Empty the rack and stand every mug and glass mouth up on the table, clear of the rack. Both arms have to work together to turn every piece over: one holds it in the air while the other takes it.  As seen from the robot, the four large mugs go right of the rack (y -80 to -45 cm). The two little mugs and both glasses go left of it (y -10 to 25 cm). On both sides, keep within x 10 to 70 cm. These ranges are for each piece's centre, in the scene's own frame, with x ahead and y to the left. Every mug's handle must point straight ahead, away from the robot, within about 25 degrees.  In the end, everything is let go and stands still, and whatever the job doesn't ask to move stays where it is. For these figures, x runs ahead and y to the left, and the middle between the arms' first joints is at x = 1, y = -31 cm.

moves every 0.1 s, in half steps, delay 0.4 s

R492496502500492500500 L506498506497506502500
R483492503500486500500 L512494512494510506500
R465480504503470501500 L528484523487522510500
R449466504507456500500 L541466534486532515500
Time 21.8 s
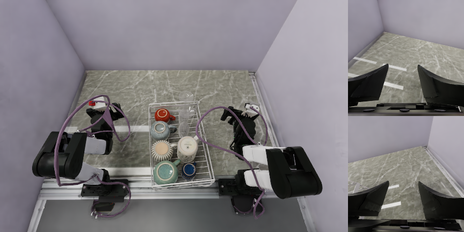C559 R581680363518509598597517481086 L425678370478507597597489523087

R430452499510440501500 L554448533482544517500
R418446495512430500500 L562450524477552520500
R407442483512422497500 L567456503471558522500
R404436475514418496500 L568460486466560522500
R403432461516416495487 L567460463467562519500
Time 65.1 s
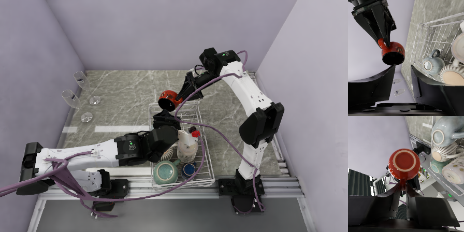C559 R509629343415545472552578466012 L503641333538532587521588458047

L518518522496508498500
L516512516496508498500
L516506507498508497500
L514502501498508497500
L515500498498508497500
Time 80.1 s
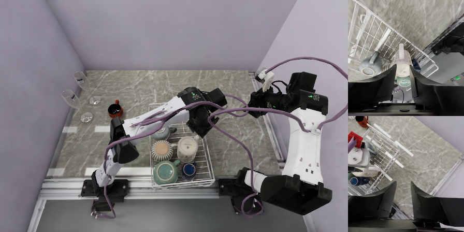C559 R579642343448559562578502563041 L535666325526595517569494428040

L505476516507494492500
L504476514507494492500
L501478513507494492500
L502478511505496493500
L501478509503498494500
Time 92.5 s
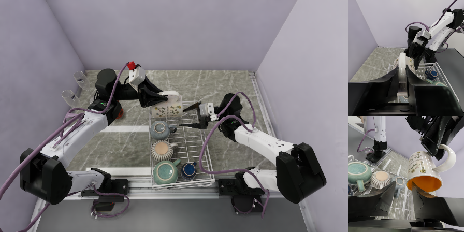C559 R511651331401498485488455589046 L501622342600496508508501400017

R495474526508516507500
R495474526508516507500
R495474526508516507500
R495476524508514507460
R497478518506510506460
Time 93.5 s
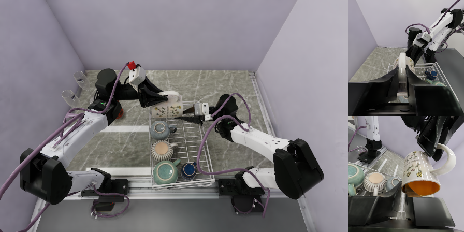C559 R508650334400496492495452588008 L501622342600496508508500400017

hold
hold
hold
L500502500500502500529
L500502500500502500529
L500502500498502501526
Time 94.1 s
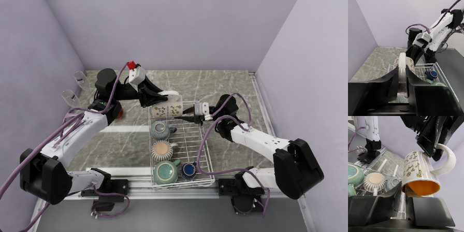C559 R508650334400496492495453588008 L501622342600496508508500400017

R502492499510498501493 L500514500492500502500
R502486496514496504493 L500522500489500504500
R501484495516496504493 L501524502489500504500
R501484495515496505493 L500524500489500504500
R519492496514496504493 L494516501490500503500
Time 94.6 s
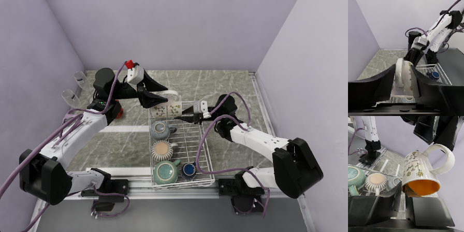C559 R508652334400497495496459591008 L501619342599493508508505400045

R535500496511496503493 L488510500490500503500
R554512524503504501493 L474496499492500502500
R570522552495514499493 L462484499
R567526591480528493493 L444464496
R554530621468540489493 L434450490498500501500
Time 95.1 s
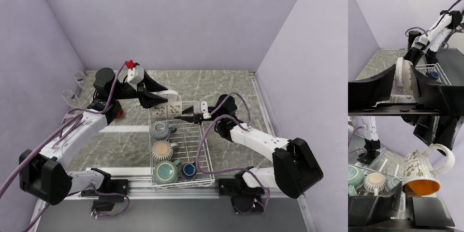C559 R510651335400496493496455589008 L500620342600495508508503400045

R547532644457548486493 L431456489495490503500
R546528654454554485493 L431472494491478505500
R557536650452556482494 L439502499484470509500
R568548643450558478494 L441522507483464510500
R579558632448558475494 L444538514482458513500
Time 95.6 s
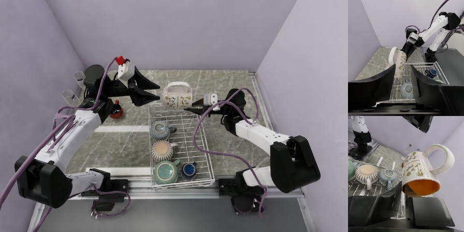C559 R520651351400499509509460591008 L490614343599495512512503401045

R587562621450556474494 L442550520481454516500
R597568606449554472494 L440564516481452518500
R602568596448552470494 L438576513478452522500
R610570577447550469494 L435588508477454525500
R615570562448550466494 L435592503477456528500
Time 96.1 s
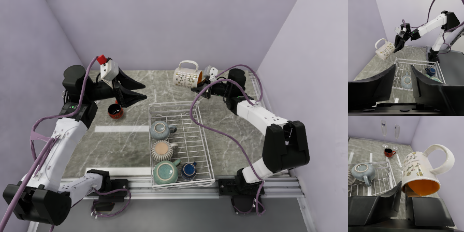C559 R530654378410515541537478590008 L480614341595501530530499405045

R623570540447546464494 L435596496478460529500
R626570526445544465494 L437594491478464529500
R631568507444542463494 L442588488478468529500
R634568491441540463494 L446580487478472527500
R634564468438536462494 L455572487481478523500
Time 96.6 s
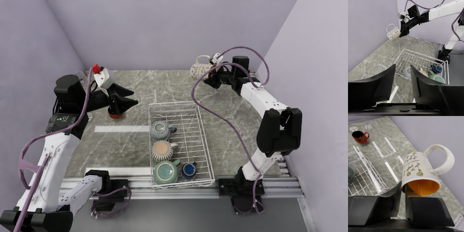C559 R551663396435547560564492576008 L469625340583517554555498416045

R631560451436534461494 L461566488484480521500
R631554431433530460494 L467556491487484517500
R628550414431528461494 L473544493489488513500
R625542397427524462494 L478532499492490510500
R622538380425522463494 L484528505492492507500
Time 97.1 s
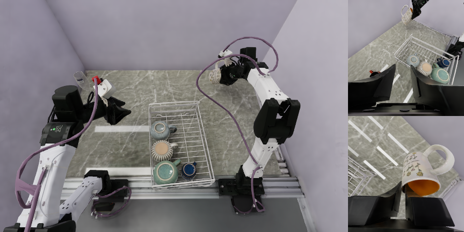C559 R572669399461573556578494562008 L462634337572531562565499424045

R614532366422518465494 L490522506493494504500
R608528351418516467494 L492520507495496503500
R579538361424510477494 L492518507
R554550374433508484494 L492516507
R527556399448504491494 L494514506
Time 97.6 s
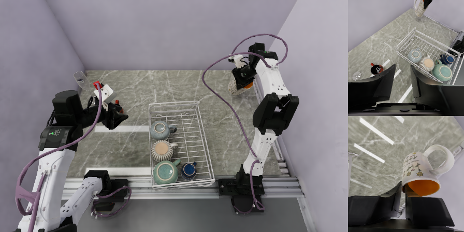C559 R596673389490594531585492551008 L460637335568537564569500427045

R511558420460504495494 L496508505
R505546432467504499494 L498504504
R505528446476504498494
R506512455480504498494
R505512453480506498494
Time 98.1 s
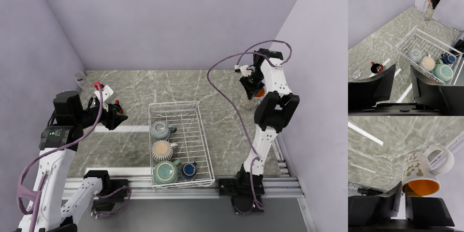C559 R604679378498599510586496551008 L459639335567538564569500428045

R505510449477506500494
R504510447477506500494
R502506448477506500494
R502504455479504500494
R500498465484504500494
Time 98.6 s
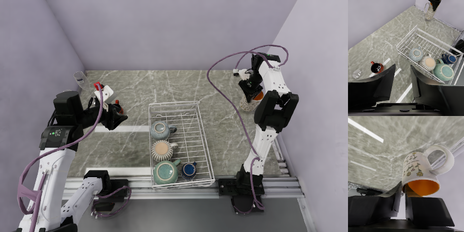C559 R604682378499600509586497551008 L459639336566538564569500428045

R500498477491504501494
R501498486496504500494
R499498494
R499496498
R499494503
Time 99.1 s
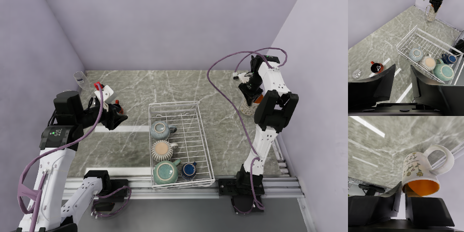C559 R604682373499600501586500550008 L459639336566538564569500428045

R499494503
R499496503
R499496503
R499496503
R499496503
